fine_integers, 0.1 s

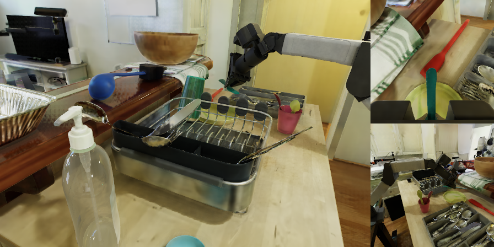R 585 -230 127, 62 -51 -60, -76 -57 -30, 10. Camera 382 619 380, 37 -82 -44, -91 -42 2
58504,-23038,12668,23103,-13776,13345,996

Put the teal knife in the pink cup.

54339,-25038,18400,22118,-14919,13686,0
